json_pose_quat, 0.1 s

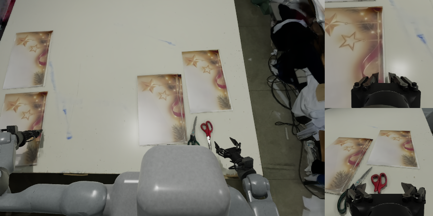R 290 -328 146, 77 23 -59, 27 -96 -3, 89. L 365 751 28, 48 4 -87, 9 -100 0, 27. Camera 32 -2 1233, 38 0 -93, 1 -100 0
{"right": {"position": [0.290, -0.328, 0.146], "rotation": [0.073, -0.885, -0.115, -0.445], "gripper": 0.089}, "left": {"position": [0.365, 0.751, 0.028], "rotation": [0.008, -0.967, -0.042, -0.251], "gripper": 0.027}}

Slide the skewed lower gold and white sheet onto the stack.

{"left": {"position": [0.364, 0.750, 0.022], "rotation": [0.010, -0.967, -0.044, -0.250], "gripper": 0.028}}
